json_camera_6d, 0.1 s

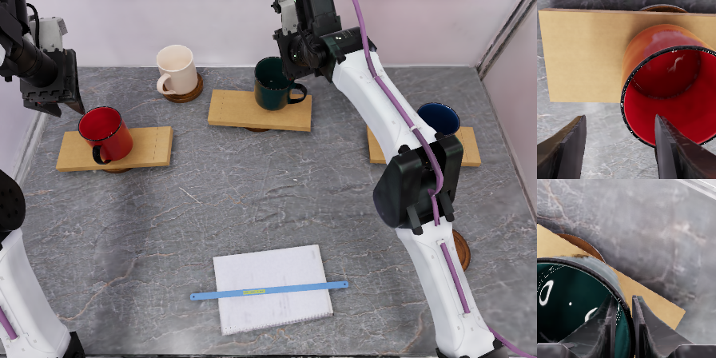R 42 -245 813, -34 -29 89, 90 -39 22, 9. L -393 -140 722, -3 11 99, 100 -9 4, 40. Camera 718, -1 -49 -87
{"right": {"position": [0.042, -0.245, 0.813], "rotation": [-0.281, -0.875, -0.394, 0.896, -0.386, 0.219], "gripper": 0.009}, "left": {"position": [-0.393, -0.140, 0.722], "rotation": [-0.090, -0.990, 0.109, 0.996, -0.086, 0.039], "gripper": 0.040}}

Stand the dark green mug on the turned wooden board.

{"right": {"position": [0.040, -0.223, 0.838], "rotation": [-0.314, -0.889, -0.332, 0.892, -0.396, 0.217], "gripper": 0.000}, "left": {"position": [-0.393, -0.140, 0.722], "rotation": [-0.090, -0.990, 0.109, 0.996, -0.086, 0.039], "gripper": 0.041}}
